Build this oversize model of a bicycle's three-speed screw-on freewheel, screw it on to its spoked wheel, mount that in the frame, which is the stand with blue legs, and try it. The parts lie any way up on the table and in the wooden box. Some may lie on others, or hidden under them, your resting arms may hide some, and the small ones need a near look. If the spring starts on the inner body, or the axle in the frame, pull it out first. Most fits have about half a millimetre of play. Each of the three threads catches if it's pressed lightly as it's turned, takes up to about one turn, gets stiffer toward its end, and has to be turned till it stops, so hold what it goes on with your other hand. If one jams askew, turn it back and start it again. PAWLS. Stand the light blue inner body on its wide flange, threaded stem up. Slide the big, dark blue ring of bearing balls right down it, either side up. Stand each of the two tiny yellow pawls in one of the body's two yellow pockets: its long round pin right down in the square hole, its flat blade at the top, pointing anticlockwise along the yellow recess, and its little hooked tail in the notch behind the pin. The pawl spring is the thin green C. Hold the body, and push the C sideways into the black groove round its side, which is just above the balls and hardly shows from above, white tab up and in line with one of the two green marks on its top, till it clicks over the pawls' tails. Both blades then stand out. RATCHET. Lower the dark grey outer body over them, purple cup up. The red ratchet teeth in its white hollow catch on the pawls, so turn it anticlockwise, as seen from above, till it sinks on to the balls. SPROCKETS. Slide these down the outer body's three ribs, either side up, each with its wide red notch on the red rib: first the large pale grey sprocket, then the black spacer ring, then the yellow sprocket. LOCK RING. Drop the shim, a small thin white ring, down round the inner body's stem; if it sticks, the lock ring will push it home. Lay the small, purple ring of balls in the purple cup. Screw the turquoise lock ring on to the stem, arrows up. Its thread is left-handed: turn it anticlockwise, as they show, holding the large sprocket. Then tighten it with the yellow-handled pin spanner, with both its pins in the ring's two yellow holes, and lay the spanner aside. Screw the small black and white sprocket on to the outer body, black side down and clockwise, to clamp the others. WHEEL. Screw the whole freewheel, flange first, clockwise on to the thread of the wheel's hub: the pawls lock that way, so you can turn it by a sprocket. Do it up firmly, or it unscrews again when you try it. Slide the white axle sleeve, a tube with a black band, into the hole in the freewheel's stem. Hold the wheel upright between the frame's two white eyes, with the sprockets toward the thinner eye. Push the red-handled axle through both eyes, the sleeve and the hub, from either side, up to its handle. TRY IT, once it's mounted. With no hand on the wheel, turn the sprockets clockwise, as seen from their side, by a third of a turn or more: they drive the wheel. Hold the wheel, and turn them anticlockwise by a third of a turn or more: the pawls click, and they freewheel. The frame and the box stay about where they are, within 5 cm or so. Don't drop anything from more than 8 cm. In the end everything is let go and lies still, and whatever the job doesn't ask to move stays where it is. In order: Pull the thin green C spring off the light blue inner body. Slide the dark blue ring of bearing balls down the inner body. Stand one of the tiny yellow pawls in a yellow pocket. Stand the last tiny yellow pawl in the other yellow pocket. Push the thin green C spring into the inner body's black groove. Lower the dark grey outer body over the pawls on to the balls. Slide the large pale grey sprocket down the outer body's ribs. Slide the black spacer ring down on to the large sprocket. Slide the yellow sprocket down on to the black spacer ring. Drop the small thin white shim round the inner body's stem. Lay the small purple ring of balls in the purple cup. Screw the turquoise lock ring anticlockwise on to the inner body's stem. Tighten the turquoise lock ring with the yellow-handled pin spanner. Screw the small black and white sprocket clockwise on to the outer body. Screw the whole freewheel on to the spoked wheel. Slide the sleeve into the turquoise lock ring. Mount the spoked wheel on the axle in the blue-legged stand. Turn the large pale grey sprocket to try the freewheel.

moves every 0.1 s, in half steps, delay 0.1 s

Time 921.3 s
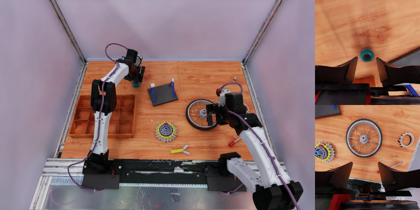C559 R570699349489578562598500517087 L462727431511587547597500476066

L500524493
L500526493
L499524496
L499522496
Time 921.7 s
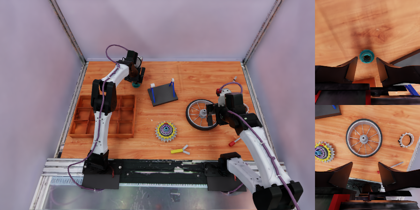C559 R570699349489578562598500517087 L462729431511587547597500476066

L500526493
L498528491
L498524491
L500518493
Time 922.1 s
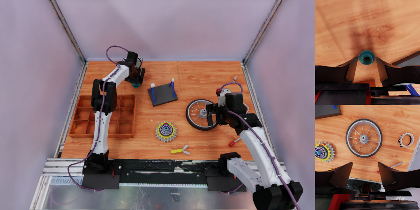C559 R570699349489578562598500517087 L462731431511587547597500476066

L501512494
L500510493
L500510493
L500510493
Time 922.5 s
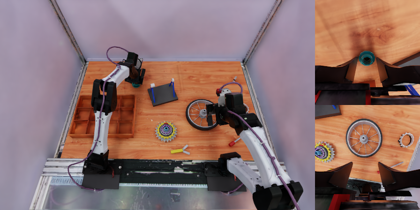C559 R570699349489578562598500517087 L462732431511587547597500476066

L500510493
L499506496
L499506496
L499506496
L499506496
L499506496
L499506496
L500500500500500500500
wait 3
L500500500500500500460
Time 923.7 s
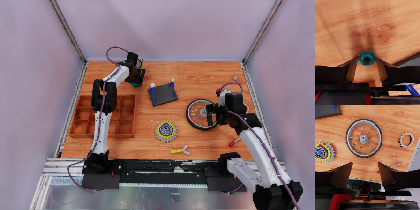C559 R570699349489578562598500517087 L462732431511587547597500476066

L500500500500500500460
L499500498500500500460
L499500498500500500460
L497500500500500500460
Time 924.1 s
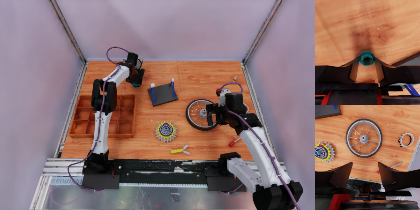C559 R570699349489578562598500517087 L462732431512587547597500476054

L497500500500500500460
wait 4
R482492503501498512500 L497470500
R465486507505496524500 L497440500
R457482510508494530500 L497424500
R445476514511494537500 L506398495501500494490
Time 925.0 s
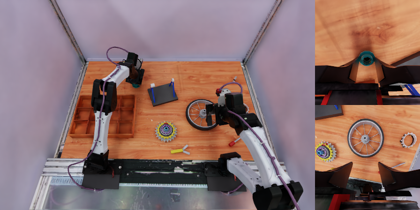C559 R568699349485577562598504518087 L462731430512588546597500476054

R438470518514492542500 L513384487501500489490
R447474516512494539500 L514396482499500488490
R444476515512494539493 L526390465496498475490
R441476515512492541493 L540378454496496465490
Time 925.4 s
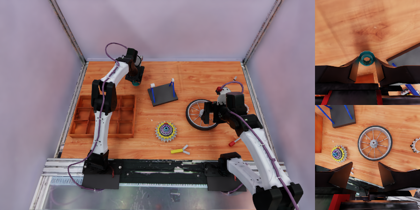C559 R562695350472571565596519521086 L463725429514589543597497475054

R445478514511494537495 L540382454498496464490
R441472515512492541500 L546378445496496458490
R437468516514492545500 L551386438490496455490
R443470514513492540500 L546404442490496460490
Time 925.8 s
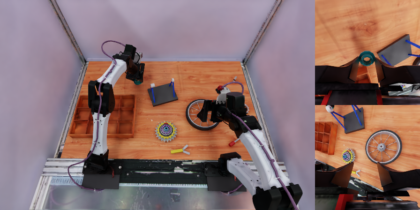C559 R555694352460563567591533523081 L468715423526588540596483476054

R438468515514490542495 L548404438486496458490
R433462514517488545495 L550402434483496455490
R439466512515488539500 L544406439487498460490
R436462512514488542500 L547400433486498458490
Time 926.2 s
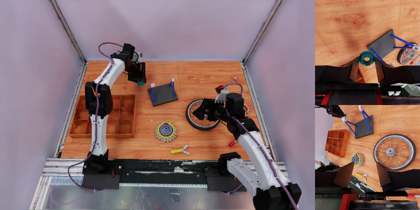C559 R548692354449552568584548527077 L474709416540586533591465480054

R433454514517488545500 L552396430483498455490
R441460512516490538500 L545406440485498461490
R439458512516488541495 L550404434481500459490
R435452514517488545495 L555402427477500457490
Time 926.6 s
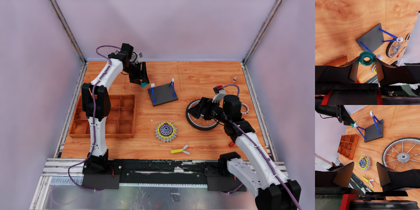C559 R541689356439539569574560531076 L480703409553581526585450485054

R444460513515490539500 L547412433481502462490
R440460511517488542500 L550408427477502460490
R436450512520490545500 L556402422476504458490
R446454509518490539500 L549410432479504463490
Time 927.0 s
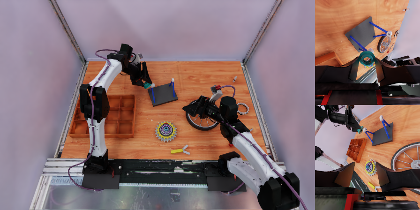C559 R534687358432525568562570536072 L485698402564575518577436492054

R443448511517490542500 L556408425475506461490
R444440513521492547500 L561406418471506459490
R452448509520492540500 L551414428476506465490
R450448508520494543500 L554410423474508462490
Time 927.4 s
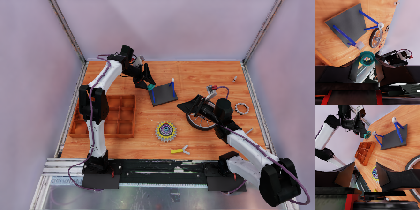C559 R525684359425511565547578541072 L491693395574567509567426501054

R450434511524496547500 L557404421472508461490
R459440509523498540500 L546414432479506466490
R478452504518500529500 L547412433479508466490
R498450501517504519500 L545412440482508466490
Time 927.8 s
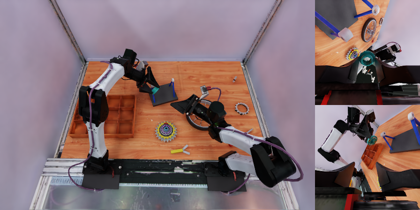C559 R517683361422497562533583545072 L497689386581558498558420511054

R503454498515504513500 L543414441480508465490
R503472498510504510500 L535422450485508471490
R500478497508502507500 L531424456489508473490
R500484497505502506500 L528424461492508476490
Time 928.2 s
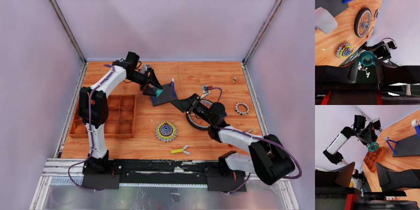C559 R517678361423489563529582549072 L502686380586550491551416520054

R500490497 L526428458492508476490
R500496497 L524430459493508478490
L522432460493508478490
R499504498 L520432464494508479490
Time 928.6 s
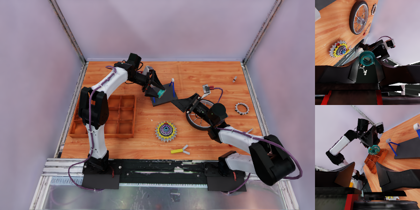C559 R517676361424486563527582551072 L504685377588545487547415524054

R500506500 L519432465494508479490
R500506500 L518434464495508481490
R500506500 L513436467498506481490
R500504500 L509436473501506484490
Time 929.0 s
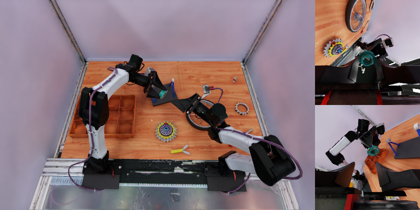C559 R517676361424486563527582551072 L506684375590541484544415528054

R500504500 L507436477503506485490
R500504500 L507438480505506486490
L507440480505506486490
L505440481506506488490
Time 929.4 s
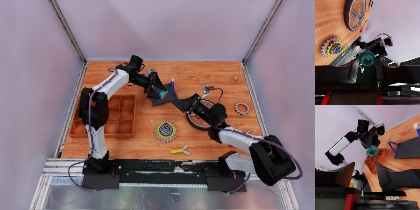C559 R517676361424486563527582551072 L507683375590539484543414529054

L507444482506504488490
L503458488504504492490
L502476496
L501496502
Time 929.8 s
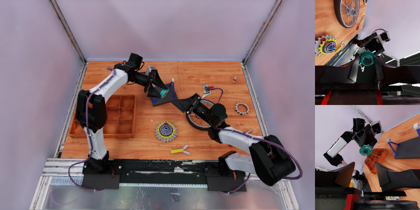C559 R517676361424486563527582551072 L507676372592535483538411526054

L500508503
L498514501495498504490
L498514501495498504490
L498514501
L498514501
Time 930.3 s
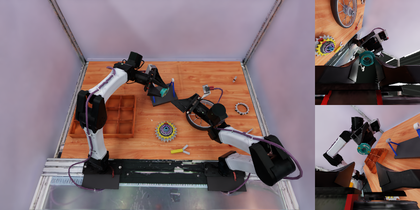C559 R517676361424486563527582550072 L508674372593534483537411525054

L498514501
L498514501
L498514501
L500512503
L500508503
L500508503
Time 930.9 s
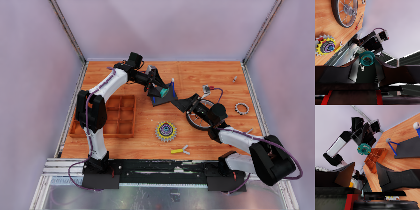C559 R517676361424486563527582550072 L507675372592534483538411526054

L500508503
L500506503
L501506504
L501504504
L500504503
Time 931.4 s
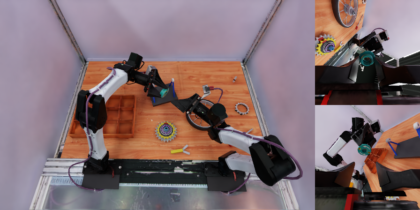C559 R517676361424486563527582550072 L507675372592534482538411526054

hold
hold
hold
hold
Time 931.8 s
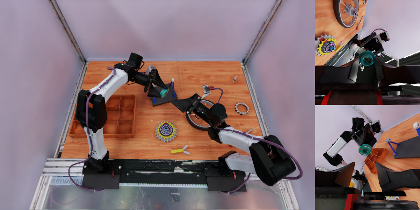C559 R517677361424487563527582550072 L507676372592535483539412527054

R484490512502500496500
R471484522502498493500
R471480525502498493500
R465474527505498496500
R468478524
R467482526
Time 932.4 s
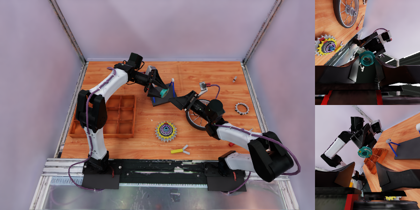C559 R514676364422489562529582550072 L507676372592535483539412527054

R471480525
R482476519506504501500
R483474518508504501500
R483474518507504502500
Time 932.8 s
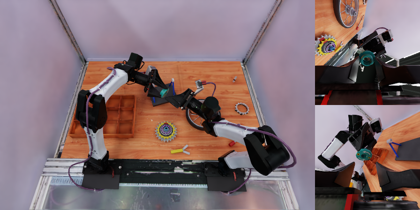C559 R511676366422491562529582549072 L507676372592535483539412527054

R479474519506502501500
R477474520507502502500
R479474519507502502500
R484478515507504502500
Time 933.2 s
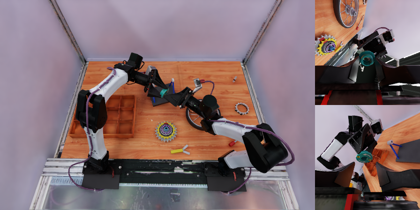C559 R509676368422491562529582549072 L507676372592535483539412527054

R489476511507504502500
R492472509510502503500
R492472509510502503500
R493472508510502503500
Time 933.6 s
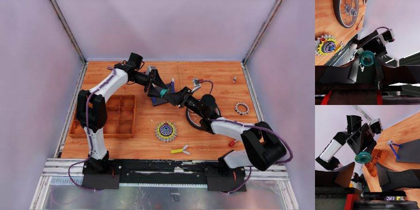C559 R508676368422492562530582548072 L507676372592535483539412527054

R493474508508502501500
R495476506507502502500
R495486504
R498496501
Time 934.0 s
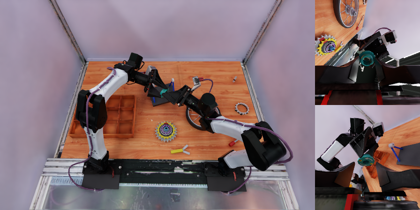C559 R507673369422489562529581551072 L507676372592535483539412527054

hold
R500500500500500500460
R500500500500500500460
R500500500500500500460
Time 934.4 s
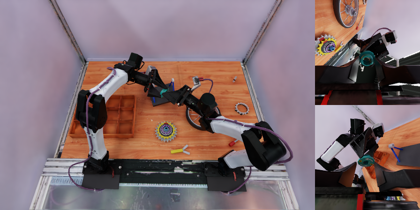C559 R507673370423489563530581551057 L507676372592535483538412527054

R498496497501498502460
R498496497501498502460
R498496497501498502460
R498496497
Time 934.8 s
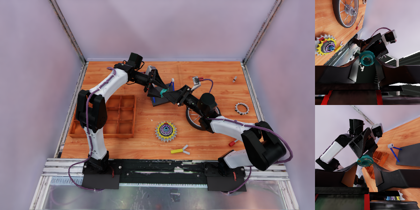C559 R507674370423490563530581550053 L507676372592535483538412527054

R498496497
R498496497
R499496498
R499496498
R500496497
R500496497
R500496497
R500496497
R500496497
R500496497
R500496497
R500496497
R500496497
R500496497
R500496497
R499496498
R499496498
R499496498
R500496497
R499496498
R499496498
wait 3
L501500502500500500514
L501500502500500500512
L501500502500500500511
R505504504
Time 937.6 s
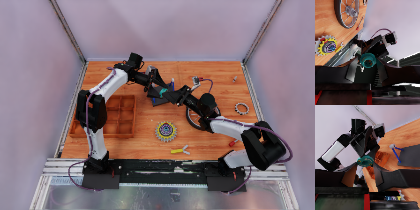C559 R506672369422487562528580552053 L507676372592536483539412527065

R507512510495504496490 L500494497
R507512510496504498490 L500494497
R507512510496504498490 L483488501
R506510508 L468482504
R505510506 L458478504
R505510506 L462482504
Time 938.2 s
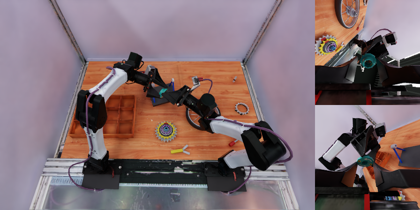C559 R506672368422487561528580553053 L506675373592536484539412526065

R504510505 L466488498495504496500
R504510505 L472494494492506496500
R501510502 L475492494492506496500
R501508502 L475494497492504496500
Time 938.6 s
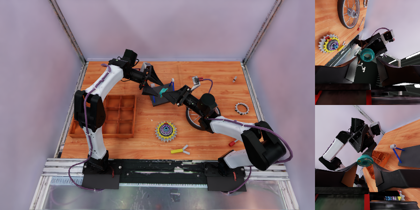C559 R506672369422487562528580552053 L501673374592538485540411523065

R501508502 L476496498491504495500
R501506502 L478496497491504495500
R500504500 L479494499490504493500
R500504500 L483496498490504493500
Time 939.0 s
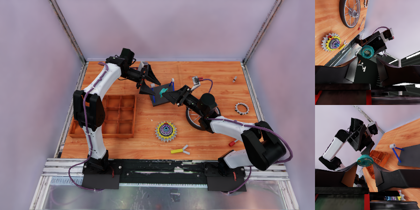C559 R507673369423488562529581552053 L498672374591538486541412523065

R500504500 L489498496490504493500
L494500495490504493500
L496498495490504493500
L496498498491504495500
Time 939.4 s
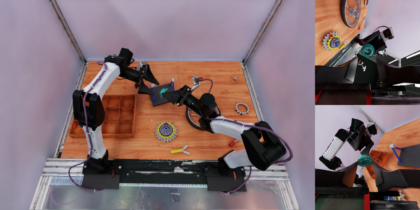C559 R507673369423488562529581552053 L497671374591538485541412523065

L496498498491504495500
L497500500491502495500
L498500497494502495500
L499498496
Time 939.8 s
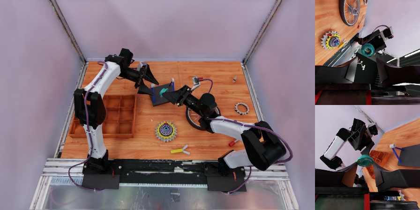C559 R507673369423488562529581552053 L496671374592536483539412525065

L500500497
hold
hold
L500504500
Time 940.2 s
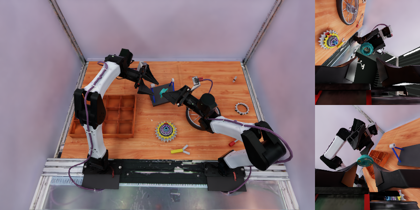C559 R507673369423488562529581551053 L496671374592534482538411526065

hold
L500504500
hold
L500504500
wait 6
R501512494487506493490 L494504479513494510500
R500522487472512486490 L489506456527488519500
R501530482460518480490 L485504438541484527500
R498526474454518480490 L485482438558480529500
R499528478451520479490 L492480450565480528505
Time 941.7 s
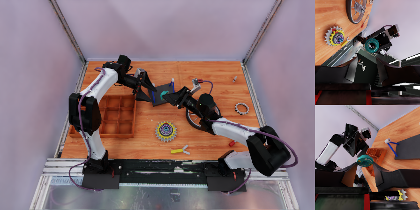C559 R507677367426501567536584539053 L493675366589543486545414524065

R501534484449524476490 L497498460562478531505
R504540482446524476490 L496516472556474533506
R507538480446524476490 L497522480554472534500
R509536478449524476490 L496520485558470533500
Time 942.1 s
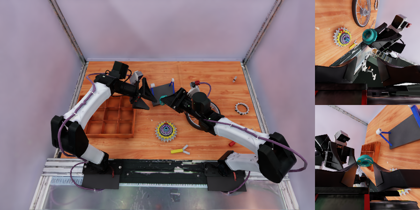C559 R506682364434525571549586515053 L492676354583556503556417504071

R509532475449524476490 L495516491560470532500
R506532472449524476490 L496516495562468531500
R506538472448524475490 L497516502560466529500
R508546471445526474490 L500520507561464526506
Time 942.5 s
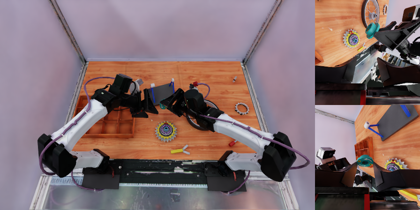C559 R507686361445548569557581490053 L492682345572566521569428489071

R511550469445526474490 L501518514562464525506
R513546467445526474490 L503516520564462524506
R513540465448524475490 L507512525564460521500
R513538465448524475490 L509510528565458518500
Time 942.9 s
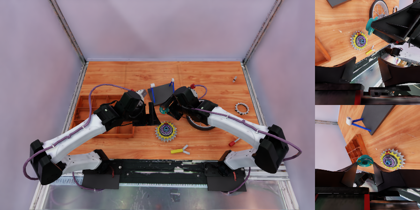C559 R507692358459570559564568464053 L493690338559570539580445477078

R512538460448524475490 L510510530566456517500
R514538459446524473490 L514508532567456514500
R513538457446522473490 L517508532567456512500
R513536455445522474490 L522512531567456512505
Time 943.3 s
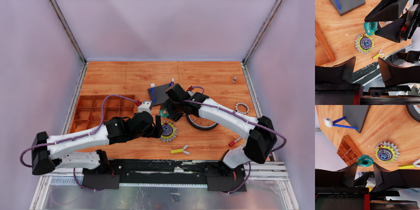C559 R507697356474586545564550442053 L496699334546566559589466469078

R513536447443520475490 L525512529567456509505
R512534443442520477490 L531512527568458506500
R512532443442520477490 L533512523568458503500
R513528445443520478490 L534510522564460501500
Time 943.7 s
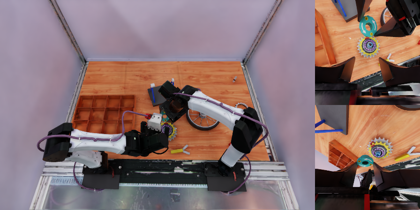C559 R508703353488596526562528426053 L500709332531555578595490470083

R514522449449518479490 L533502520559464498500
R515516451454518483490 L536486520553470490500
R514506459465512487490 L533460520543476480500
R513506465473510491490 L526460518535482476500
